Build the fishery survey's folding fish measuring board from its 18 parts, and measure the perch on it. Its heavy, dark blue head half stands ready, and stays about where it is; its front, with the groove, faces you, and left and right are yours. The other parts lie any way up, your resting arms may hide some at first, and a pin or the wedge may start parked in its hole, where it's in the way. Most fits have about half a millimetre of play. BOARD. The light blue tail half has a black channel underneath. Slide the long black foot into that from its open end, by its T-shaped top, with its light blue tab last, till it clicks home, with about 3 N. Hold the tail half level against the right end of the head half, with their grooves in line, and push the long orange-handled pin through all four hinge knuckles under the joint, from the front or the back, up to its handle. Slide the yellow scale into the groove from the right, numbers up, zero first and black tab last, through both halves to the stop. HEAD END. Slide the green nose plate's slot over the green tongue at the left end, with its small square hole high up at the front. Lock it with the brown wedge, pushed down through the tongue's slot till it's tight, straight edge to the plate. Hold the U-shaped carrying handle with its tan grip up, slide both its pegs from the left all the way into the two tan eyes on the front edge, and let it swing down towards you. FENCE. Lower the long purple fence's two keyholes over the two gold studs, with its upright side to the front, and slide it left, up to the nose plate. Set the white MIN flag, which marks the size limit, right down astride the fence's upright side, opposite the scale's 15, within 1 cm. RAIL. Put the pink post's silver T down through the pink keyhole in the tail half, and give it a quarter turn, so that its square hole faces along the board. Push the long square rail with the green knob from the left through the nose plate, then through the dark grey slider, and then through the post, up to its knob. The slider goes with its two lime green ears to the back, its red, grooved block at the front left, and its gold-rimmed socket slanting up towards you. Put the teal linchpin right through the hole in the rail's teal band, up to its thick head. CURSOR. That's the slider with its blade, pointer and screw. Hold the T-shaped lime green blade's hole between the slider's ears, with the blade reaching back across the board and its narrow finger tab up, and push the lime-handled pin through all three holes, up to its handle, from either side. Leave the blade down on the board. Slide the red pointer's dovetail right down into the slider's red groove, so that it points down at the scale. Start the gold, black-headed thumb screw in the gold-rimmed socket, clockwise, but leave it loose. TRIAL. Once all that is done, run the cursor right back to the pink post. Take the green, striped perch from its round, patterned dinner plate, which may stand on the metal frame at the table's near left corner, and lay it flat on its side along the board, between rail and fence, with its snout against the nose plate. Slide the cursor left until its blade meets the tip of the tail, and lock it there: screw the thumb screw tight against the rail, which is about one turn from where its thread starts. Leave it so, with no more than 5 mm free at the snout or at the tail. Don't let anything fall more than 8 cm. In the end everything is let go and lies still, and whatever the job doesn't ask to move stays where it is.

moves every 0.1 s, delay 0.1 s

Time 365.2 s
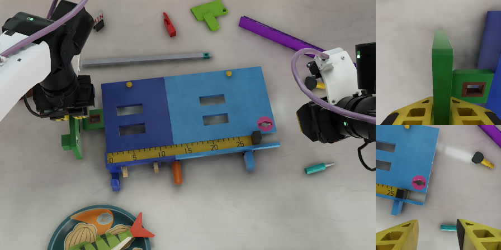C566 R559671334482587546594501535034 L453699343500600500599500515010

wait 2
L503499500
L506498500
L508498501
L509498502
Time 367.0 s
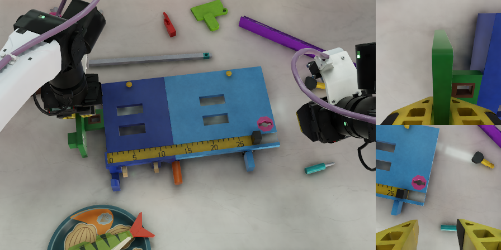C566 R559671334482587546594501535034 L456699344498600500599502515010

L504500500
L504500500
L504500500
L503500499
L503500499
L502500499
L502500499
L502500499
L502500499
L502500499
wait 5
L499500500
L496500500
L494500500500499499491
L491500500
L489501499
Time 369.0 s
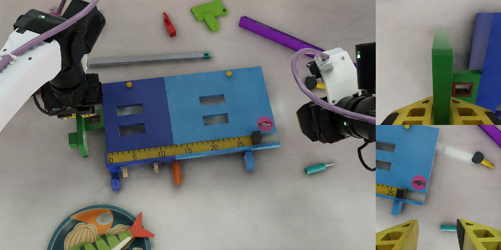C566 R559671334482587546594501535034 L456699344498600500599501515010

L489501499
L489501499
L489501499
L489501499
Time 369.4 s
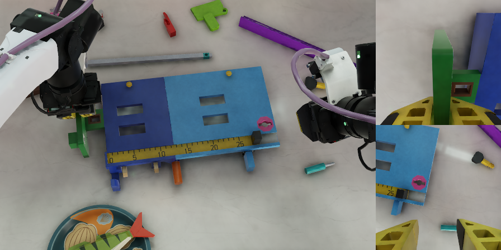C566 R559671334482587546594501535034 L456699344501600500599499516010

L490501499
L490501499
L491501499500501503491
L492501499500501503491
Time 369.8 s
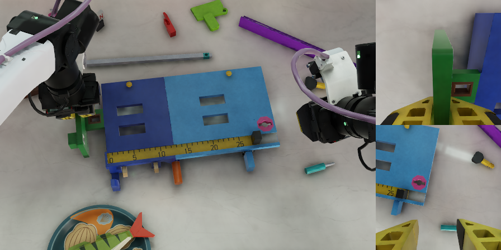C566 R559671334482587546594501535034 L456699343503600501599497516010

L493501499500501503491
L493501499500500503491
L494500500500499503491
L494500500
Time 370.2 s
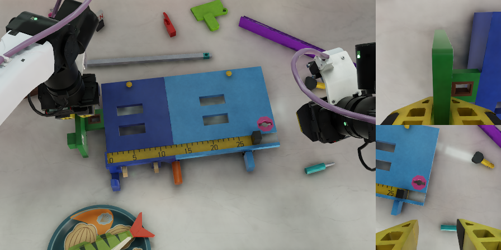C566 R559671334482587546594501535034 L456699343503600501599497514010

L495500499
L495500499
L495500499
L495500500
L496500500
L497500500
hold
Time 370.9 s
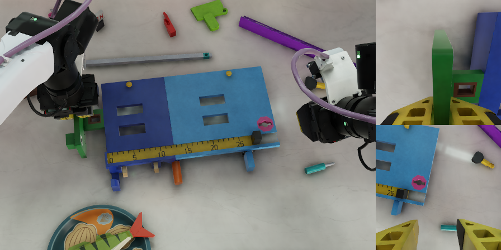C566 R559671334482587546594501535034 L455699343501600501599499514010

L501498501
L502498501
L502498501
L502498500
L502498500
L502498501
L502498500
L502498500
L503498500
L504498499499500500491
L505498499
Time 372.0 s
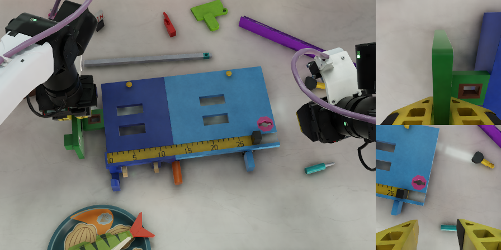C566 R559671334482587546594501535034 L454700343500600501599500515010

L506498499
L505501498
L504503498
L504504499
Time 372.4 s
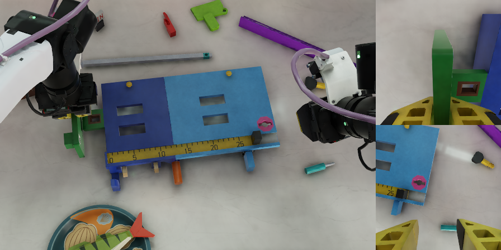C566 R559671334482587546594501535034 L454698343500600501599500516010

L504504500
L504504501
L503503502
L504502501
L504502500
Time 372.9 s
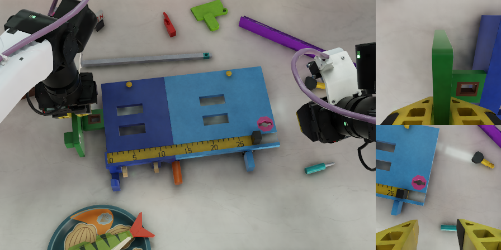C566 R559671334482587546594501535034 L454698344500600501599500516010

L504503498
L505503497
L505504497
L505505496
L505506497
L506507497
L505507499
L504508500
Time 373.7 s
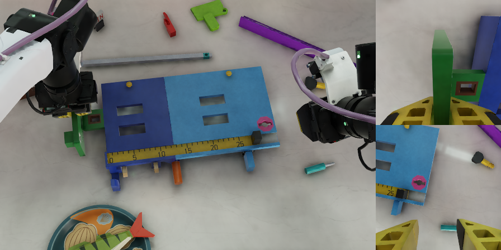C566 R559671334482587546594501535034 L454698344500600501599500517010

L504507501
L504505502
L505503501
L506501500
L506501497
L506502495
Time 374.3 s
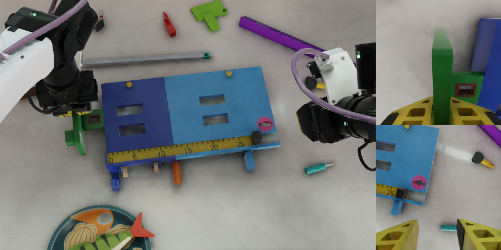C566 R559671334482587546594501535034 L454698344500600501599500517010

L509504497
L511505498
L511505498
L510505498
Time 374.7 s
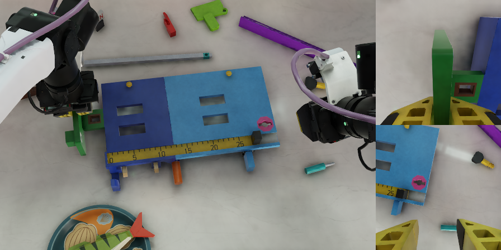C566 R559671334482587546594501535034 L454698344500600501599500517010

L510505498
L510505498
L510505498
L510505498
L509504499
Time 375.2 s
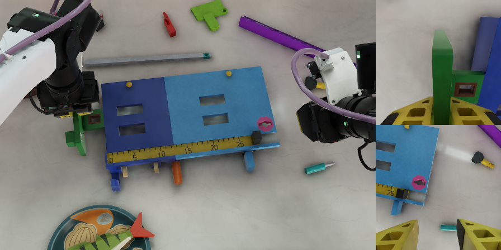C566 R559671334482587546594501535034 L455698344498600501599501517010

L507503500
L503501502
L501501501
hold
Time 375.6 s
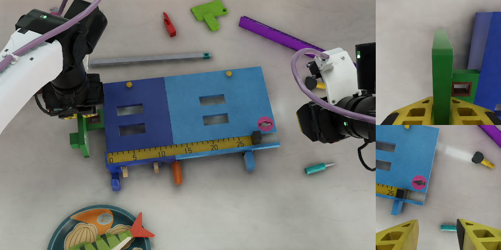C566 R559671334482587546594501535034 L457699343498600500599502515010

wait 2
L504501501500500498491
L508500500500501497491
L512500501500501497491
L515500501
L513500501
L511500500
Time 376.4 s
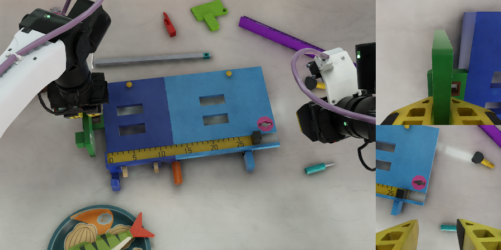C566 R559671334482587546594501535034 L460699344502600500599498515010

L508500500
L507500500
L507500500
L506500499
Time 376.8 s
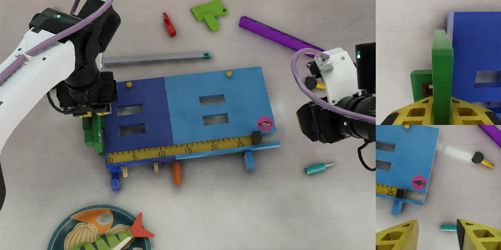C566 R559671334482587546594501535034 L464699345503600501599497514010

L506500499
L504500499
L503500499
L503501499
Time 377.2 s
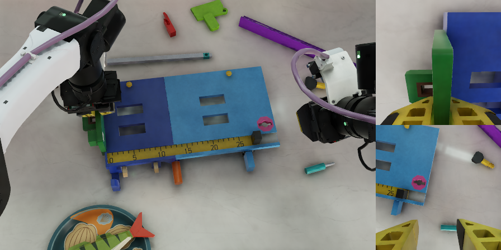C566 R559671334482587546594501535034 L465699345502600500599498515010

L503500499
L503500499
L503500499
L503500499
L502500499
L502500499
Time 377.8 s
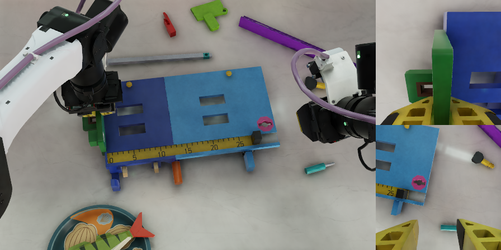C566 R559671334482587546594501535034 L465699345501600500599499515010

L502500499
hold
L502500500
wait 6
L502500500500500499514
L502500500500500499513
L501500500500500499511
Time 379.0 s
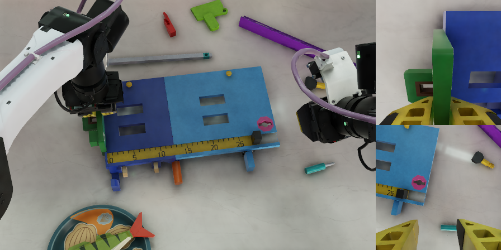C566 R559671334482587546594501535034 L466699344501600500599499515017

L494501502
L494501502
L495501502
L494494502
L494487502
L494475502
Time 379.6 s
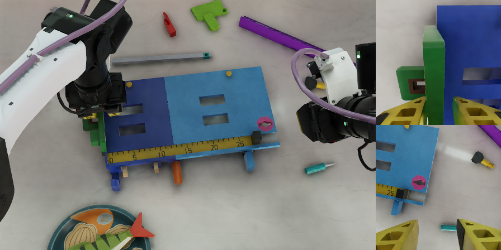C566 R559671334482587546594501535034 L467699344502600500599498515022

L494464502
L494459501
L493459498
L490474494497499503500
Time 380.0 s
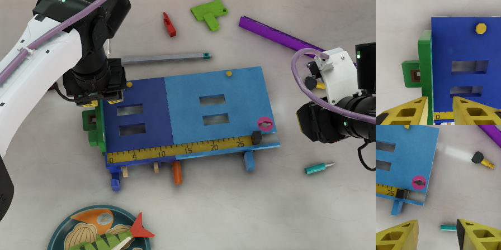C566 R559671334482587546594501535034 L468688347505600504599495515022

L486491488494499505500
L485503487493500506500
L486505489494500506500
L487503492495500506500
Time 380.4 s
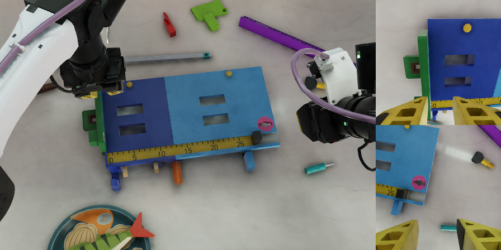C566 R559671334482587546594501535034 L469683347506600504599494515022

L488503493496500505500
L489502495497500505500
L493500497499500503500
L494499499
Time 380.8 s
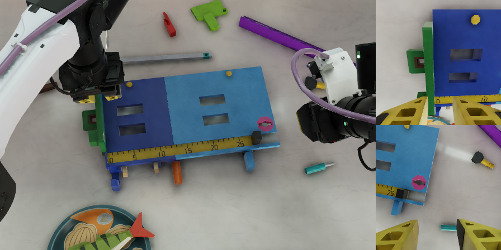C566 R559671334482587546594501535034 L468684344504600500599496515022

L495499501
L496499502
L497499502
L498499502
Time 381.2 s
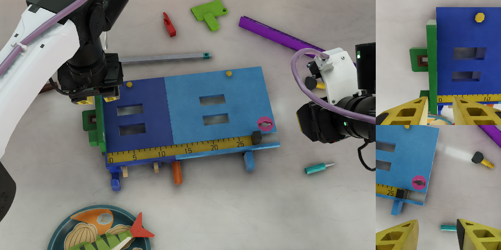C566 R559671334482587546594501535034 L467684344502600499599498515022

L498499502
hold
hold
hold
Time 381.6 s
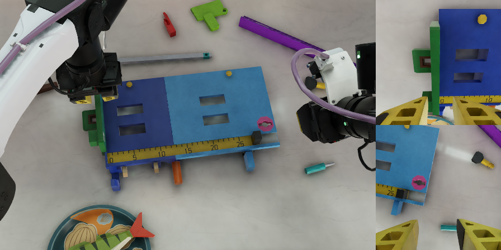C566 R559671334482587546594501535034 L466684344502600499599498515022

hold
hold
L497496501500507498516
L493493503500514495516
L488492504501519493508
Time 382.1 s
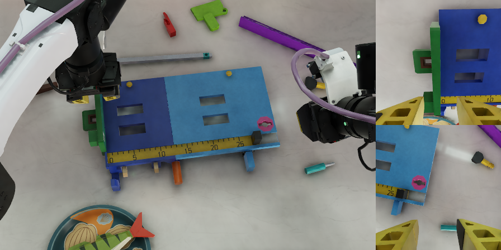C566 R559671334482587546594501535034 L465684345502600499599498512033

L485491504501522490500
L483493504502525488500
L482494503503527487500
L479495505506528486500
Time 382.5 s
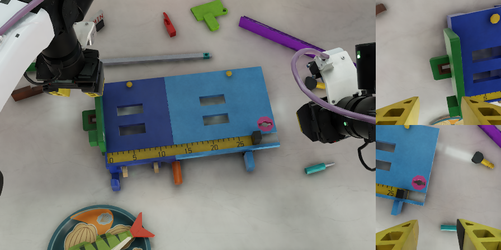C566 R559671334482587546594501535034 L457685347506600496600494494037

L478493509509528484500
L476494512512528484500
L475496515514528484500
L475499516515528484500
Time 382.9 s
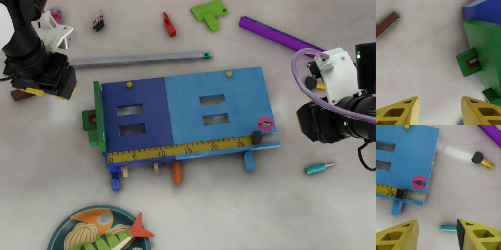C566 R559671334482587546594501535034 L445688348514599494595485471037

L475500517517529484500
L476502517518529485500
L476503517519528486500
L479505517520528487500
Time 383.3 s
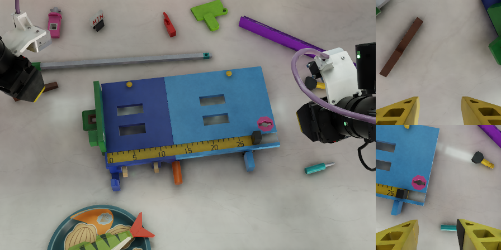C566 R559671334482587546594501535034 L431692351524597498583478449037

L481506517520527487500
L492504514517521489500
L496506513516520490500
L499509512515519490500
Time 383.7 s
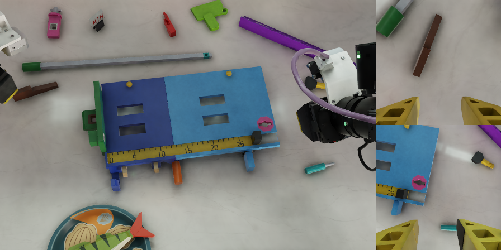C566 R559671334482587546594501535034 L421694354531595505569481430037

L499509511514517491500
L497510511514515491500
L499512509513514492500
L503512508512513492500
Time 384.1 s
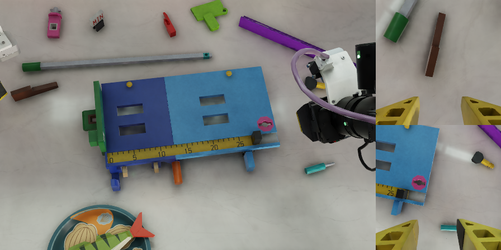C566 R559671334482587546594501535034 L417696356535593510558487419037

L505510509511512492500
L506507509509509492500
L507507508510509492500
L507511506510510492500
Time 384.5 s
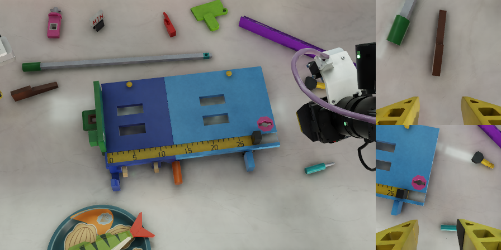C566 R559671334482587546594501535034 L416698357538591514549493413037

L507512505511511492500
L507508506510509493500
L508504507508506493500
L509501507506504494500
